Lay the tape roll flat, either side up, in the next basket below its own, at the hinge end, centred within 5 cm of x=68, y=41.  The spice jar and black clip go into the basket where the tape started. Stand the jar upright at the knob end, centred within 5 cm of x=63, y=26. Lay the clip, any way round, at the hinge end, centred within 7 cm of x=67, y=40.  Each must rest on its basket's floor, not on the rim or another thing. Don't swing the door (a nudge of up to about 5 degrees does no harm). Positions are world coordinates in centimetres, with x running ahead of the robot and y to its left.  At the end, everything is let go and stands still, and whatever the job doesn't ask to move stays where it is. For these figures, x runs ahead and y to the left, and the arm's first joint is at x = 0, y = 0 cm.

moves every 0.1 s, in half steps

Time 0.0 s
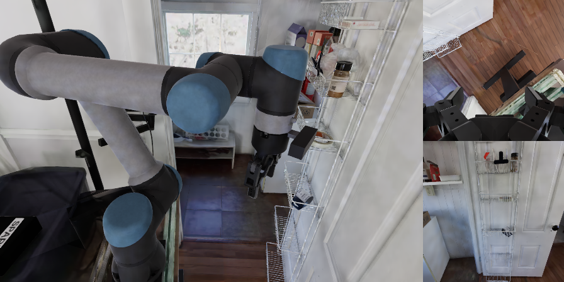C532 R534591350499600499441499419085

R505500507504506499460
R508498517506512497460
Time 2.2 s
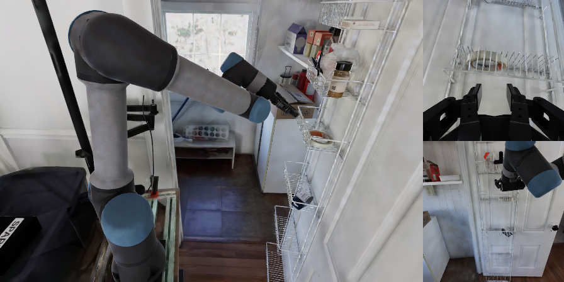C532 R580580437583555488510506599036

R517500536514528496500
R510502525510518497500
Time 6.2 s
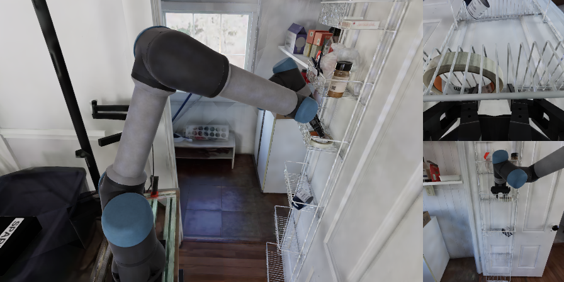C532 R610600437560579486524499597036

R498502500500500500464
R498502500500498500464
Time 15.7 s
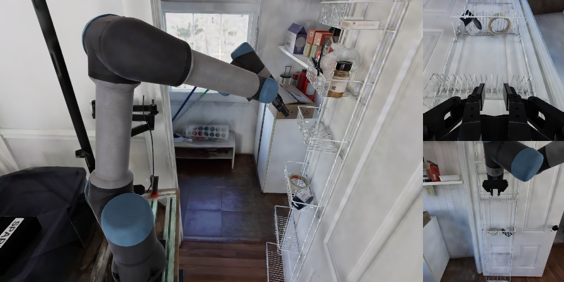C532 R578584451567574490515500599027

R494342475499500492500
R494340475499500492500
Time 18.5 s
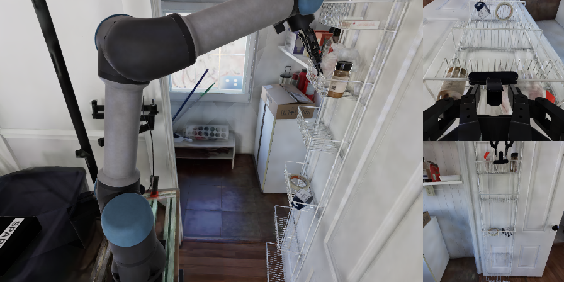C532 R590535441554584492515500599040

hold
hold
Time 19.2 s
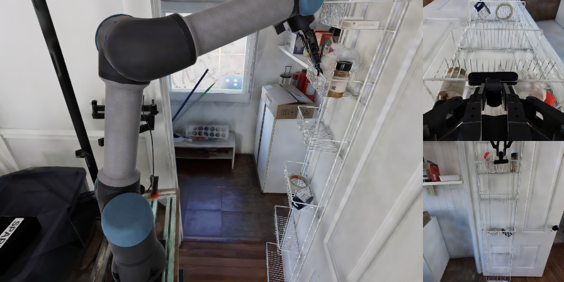C532 R590535441554584492515500599022

R500500500500500500477
R500500500500500500479
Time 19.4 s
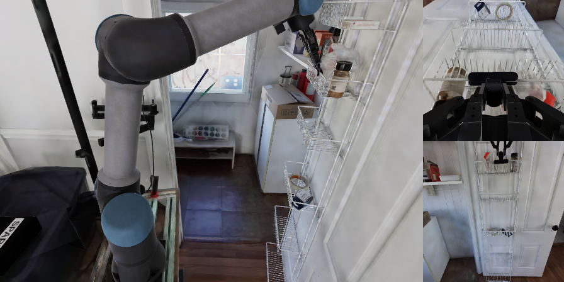C532 R590535441554584492515500599022

R500500500500500500479
R500496500500500500479
R498492500
R496484501
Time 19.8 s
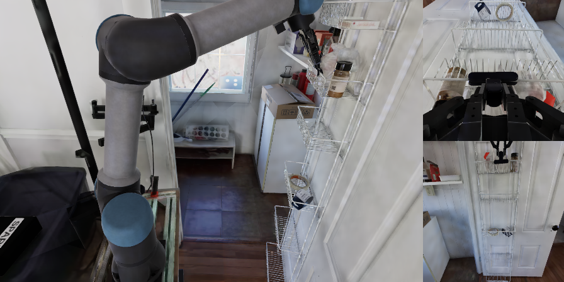C532 R590535441554584492515500599022

R494474501
R492468501
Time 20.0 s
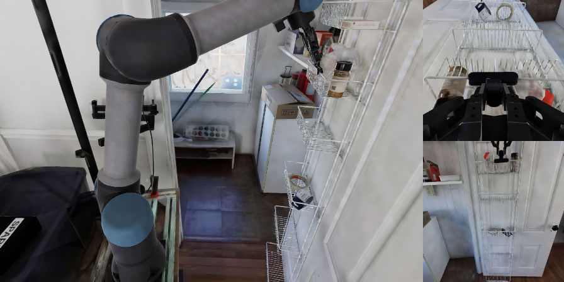C532 R589533441553584492515500599021

R492466501
R480464505
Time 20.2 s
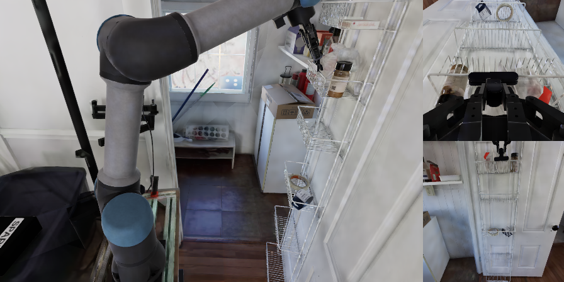C532 R588531441553584492515500599021

R471464508501500494490
R458478514499500492490
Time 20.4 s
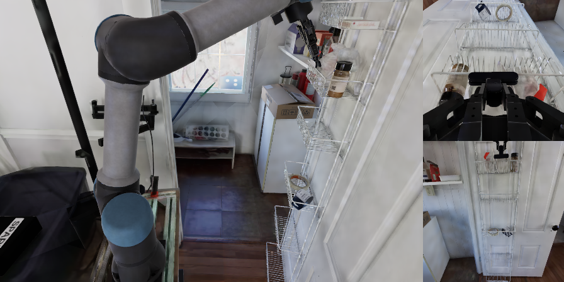C532 R586529442554583492515500599021

R452490515499500490490
R446524520499500490490
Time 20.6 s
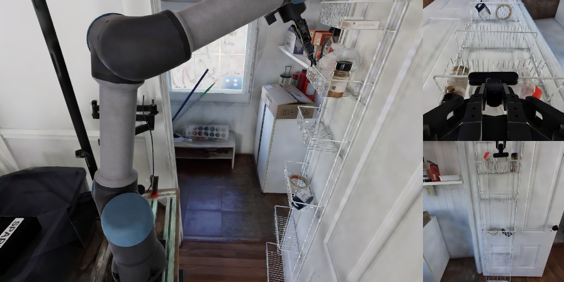C532 R582529444557582491515500599021

R445550524500500488490
R461576528498500484490
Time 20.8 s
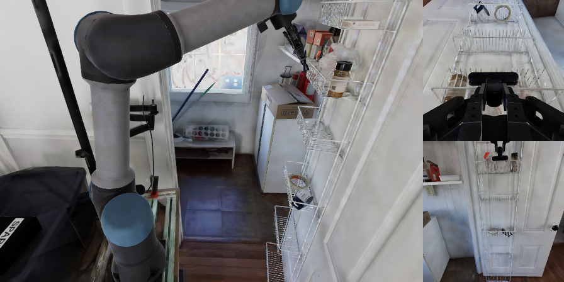C532 R578535446560580491515500599021

R478584527498500482490
R500604530497500478490
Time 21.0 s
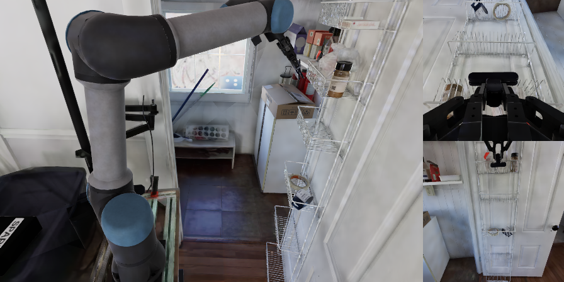C532 R577543448564576490515500599021

R509618535497500476490
R517622536497500476490
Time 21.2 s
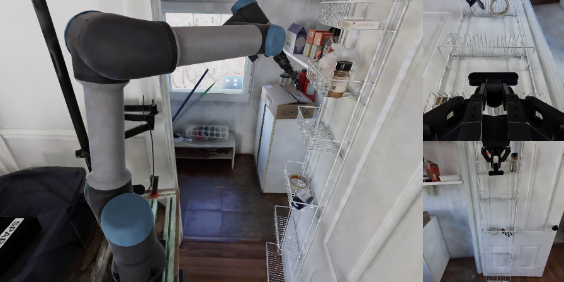C532 R578554452570571489515500599021

R521616533497500478490
R540598525498500484490
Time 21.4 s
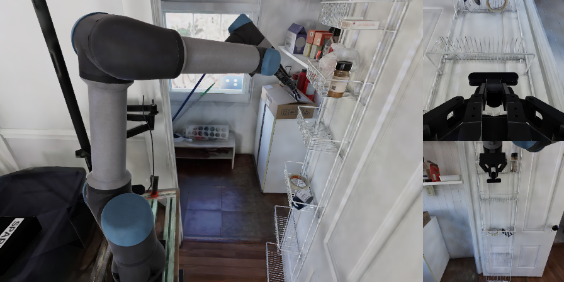C532 R580564454574566489515499599021

R557584520498500488490
R578568511497500492490
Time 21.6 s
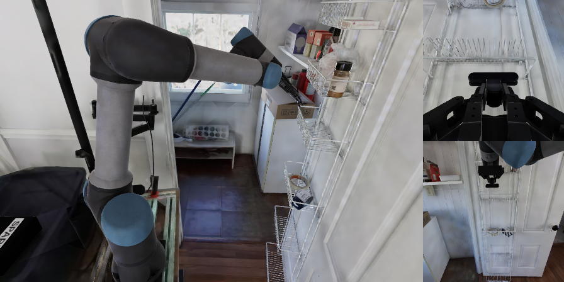C532 R586571456576564489515499599021

R589564504497500492490
R586560496
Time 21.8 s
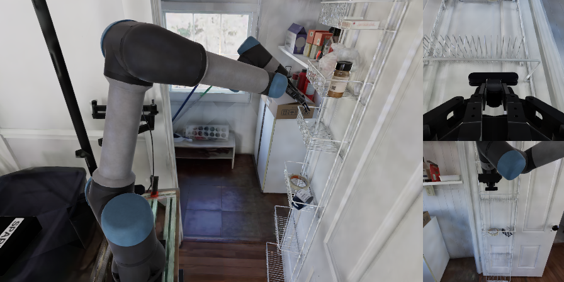C532 R594577456578562488515500599021

R576556491
R563552491500500502490
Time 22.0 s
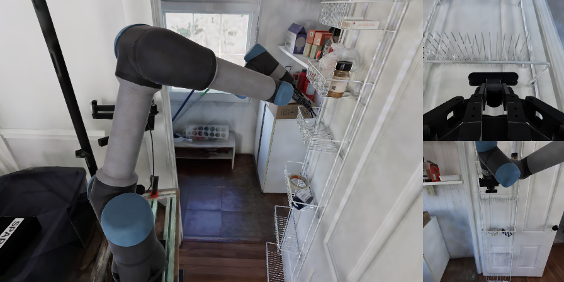C532 R601582456578562488515500599021

R561548489
R550542493501500504490
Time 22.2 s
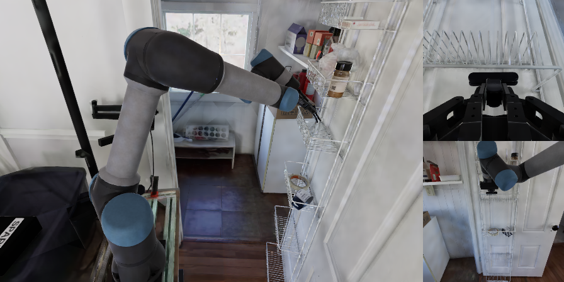C532 R606586455577562488515500599021

R540536494501500504490
R526530496501500506490
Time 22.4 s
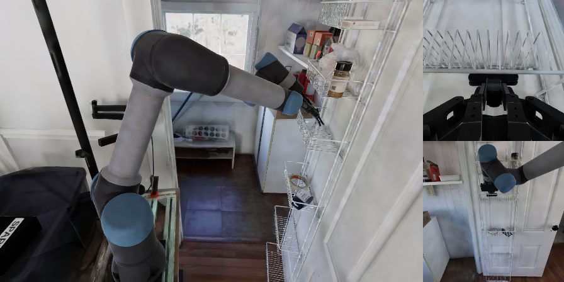C532 R609589454576564488515500599021

R522528497501500506490
R516524498501500508490
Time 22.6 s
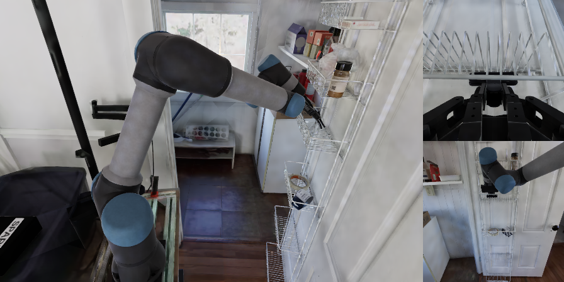C532 R611592454575565488515500599021

R516522498503500508490
R510516499503500506490
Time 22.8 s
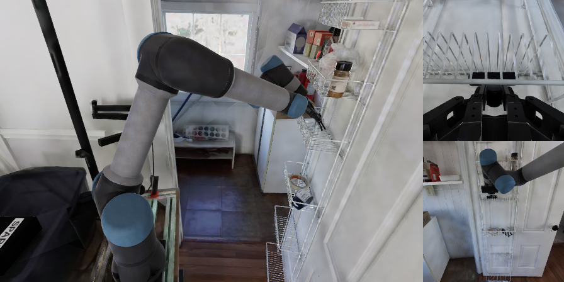C532 R612594454573567489515500599021

R508512499
R504504499
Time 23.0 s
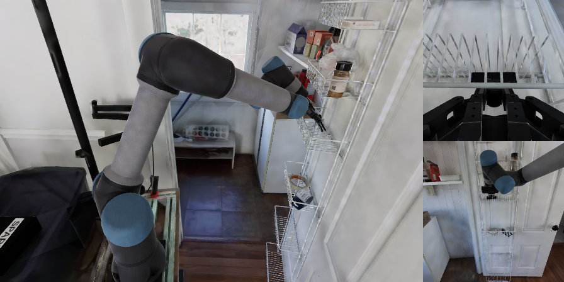C532 R613595454573568489515499599021

hold
hold
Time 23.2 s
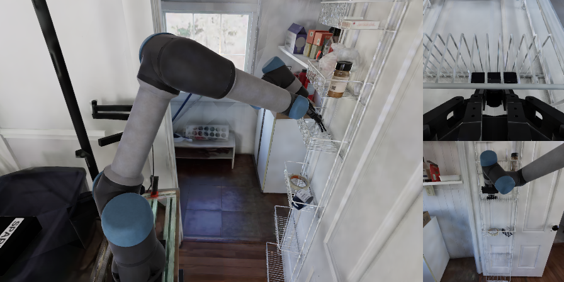C532 R613595454573568489515499599021

hold
R500500500500500502540
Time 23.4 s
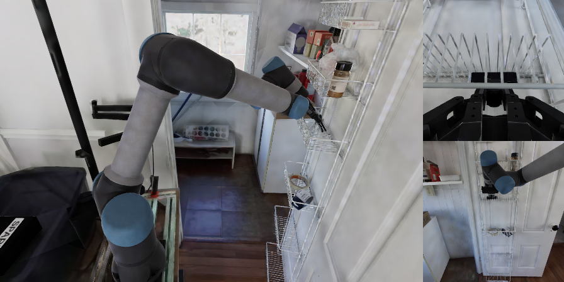C532 R613595454573568489515499599021

R500500500500500502540
R500500500500500502540
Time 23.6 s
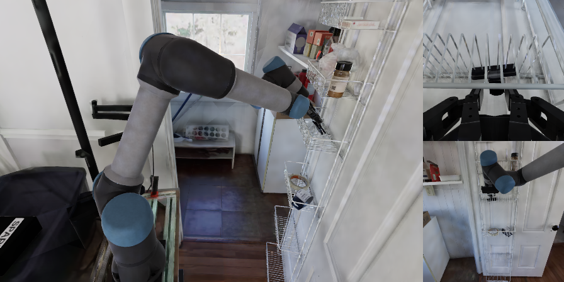C532 R613595454572568489515499599038

R500498500500500500530
R498498500500500500516
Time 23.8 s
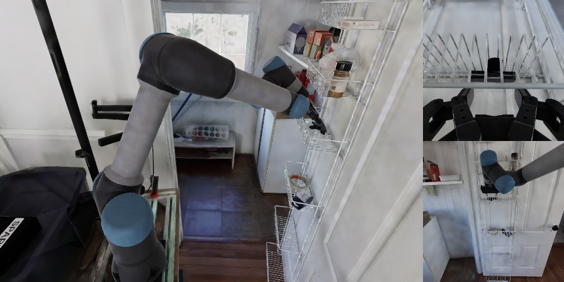C532 R613595454572568489515499599060

hold
hold
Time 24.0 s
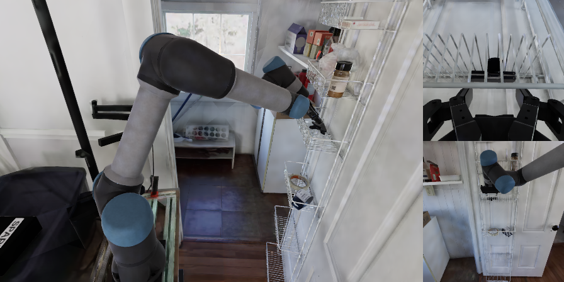C532 R613595454572568489515499599061

hold
R490490501500500498500
R480482503499500496500
R462468505499500492500
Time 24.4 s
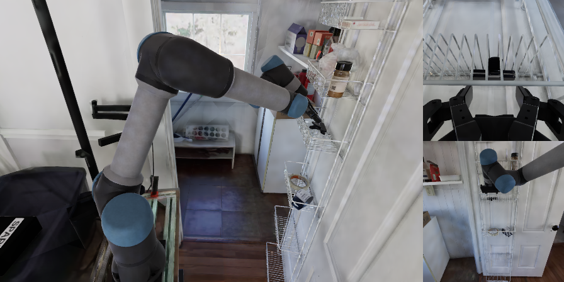C532 R611593454573567489515499599061

R451460509497500490500
R430450504498498484500
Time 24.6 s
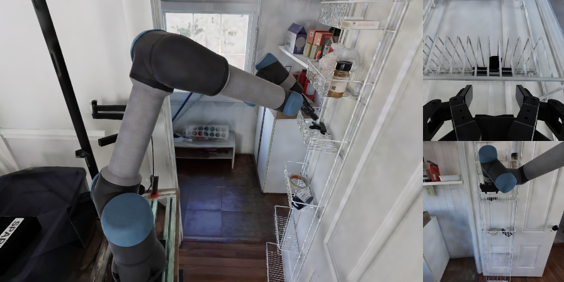C532 R607590455575565488515500599061

R415446500498494482500
R399440484499488476500
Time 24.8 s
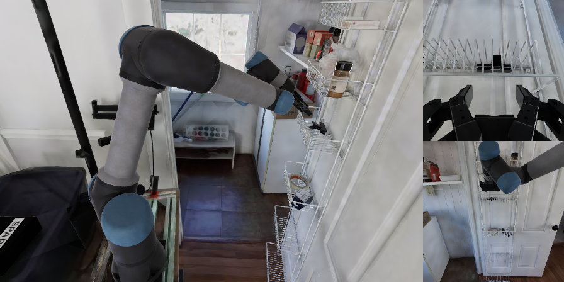C532 R599585454579560490513500599061

R394434476496486474500
R407430456496482472500
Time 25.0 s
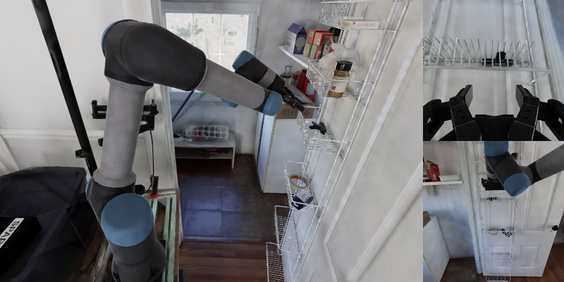C532 R590579451584553493509500600061

R426426444498480472500
R440420416500476472500
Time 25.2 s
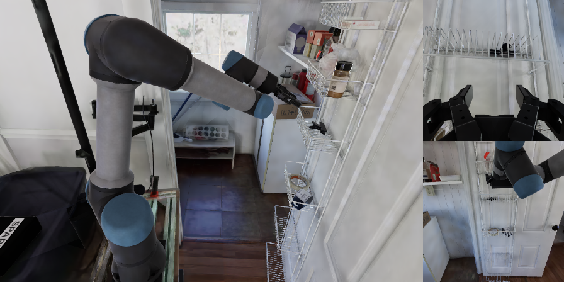C532 R585574448588547497504500600061

R443416399500474474500
R455412391500476474500
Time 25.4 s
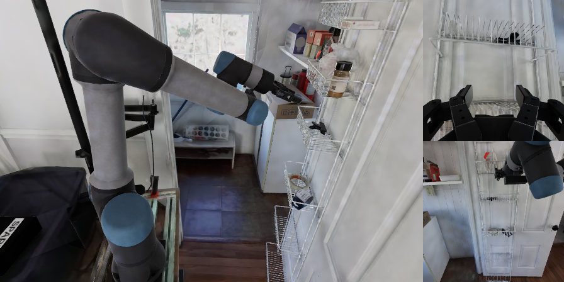C532 R579565437592538506494500600061

R464414398501476476500
R482410412503480475500
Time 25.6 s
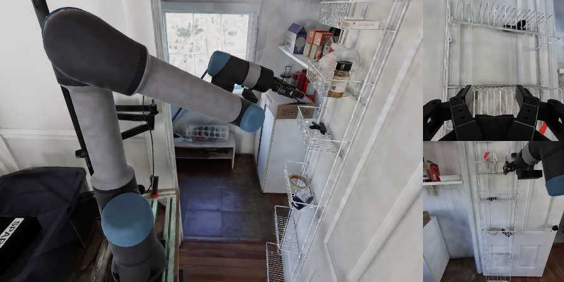C532 R576557428594530513487500599061

R493406422503480475500
R509402432505484477500
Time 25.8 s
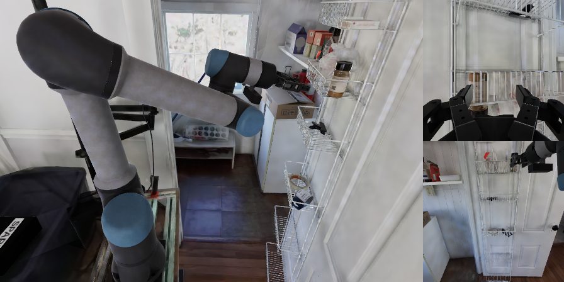C532 R576548421596523518481500598061

R513404436505484477500
R513424452504488483500
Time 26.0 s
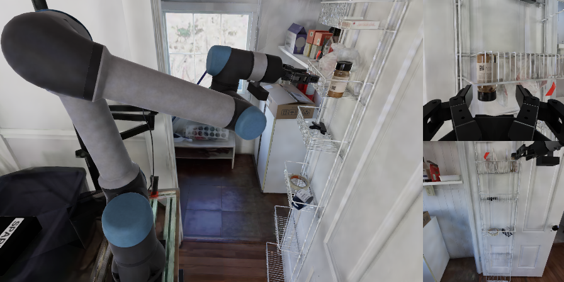C532 R577540416596516523476500597061

R511442464502490488500
R506472483501496494500
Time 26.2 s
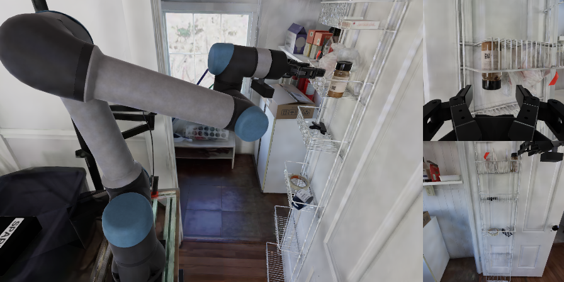C532 R578535413596513526474500597061

R503486492
hold
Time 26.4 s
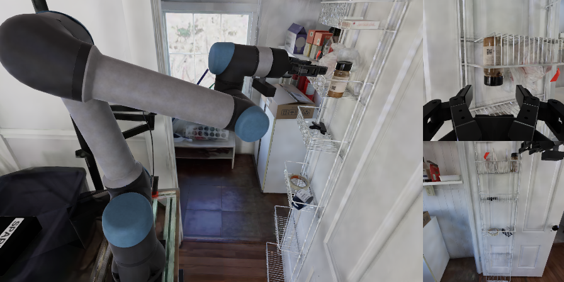C532 R578534412596512526474500597061

hold
hold
R519502503500498500500
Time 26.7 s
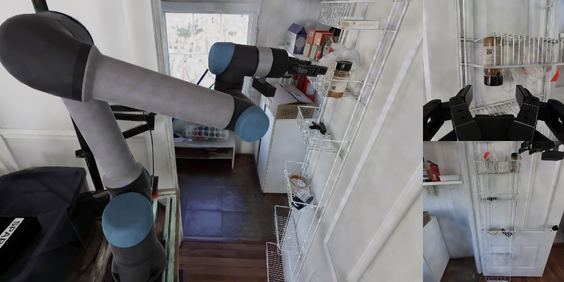C532 R578534412596512526474500596061

R536504509502496498500
R567506515501492494500
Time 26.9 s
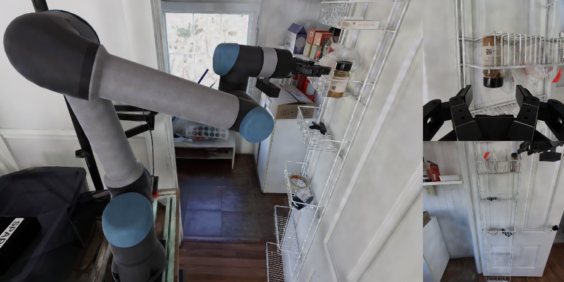C532 R582535413595511528472500596061

R581506519503490492500
R581506519501494494500
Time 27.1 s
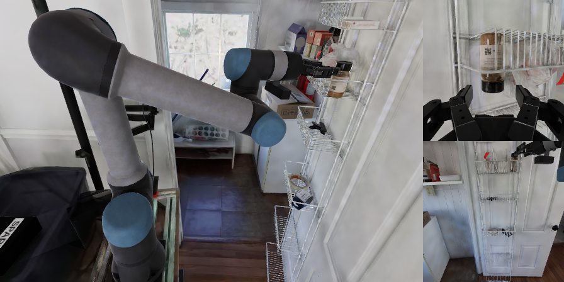C532 R589535415595508531469500595061

R567504517501496496500
R553504515
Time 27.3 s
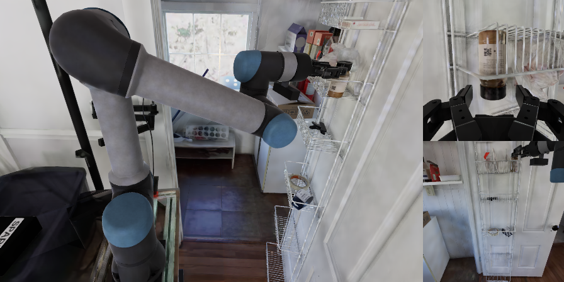C532 R595535416595507532468500595061

R548504513501500496500
R536504511
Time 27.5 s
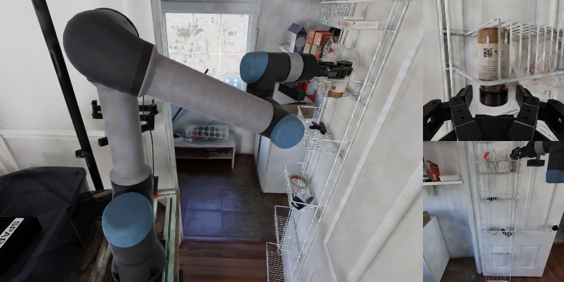C532 R599536418595506531468500595061

R528504510
R513502506
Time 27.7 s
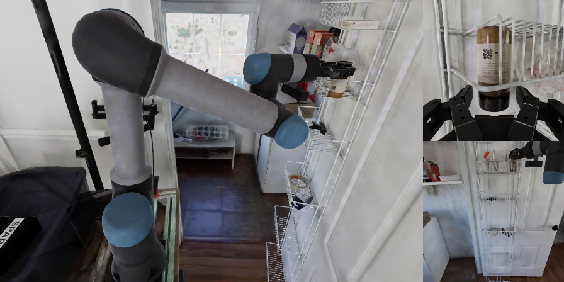C532 R601536418595505531469500595061

R507502505
hold
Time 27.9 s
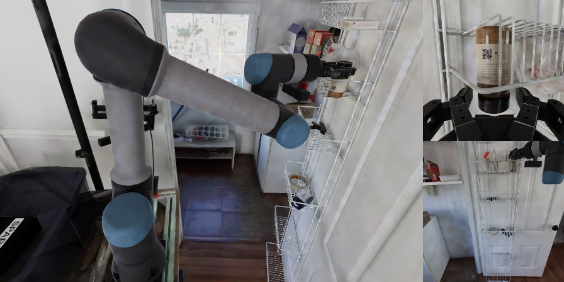C532 R601536419595505531469500595061

hold
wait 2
R500500500500500500460
